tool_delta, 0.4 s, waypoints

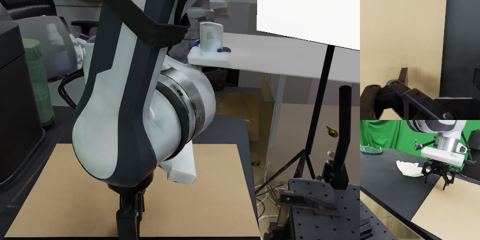R -75 458 425, 2 100 1, 1 1 -100, 84. Camera 476, 0 49 87, 100 0 0

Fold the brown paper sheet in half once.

R494496498500498499500
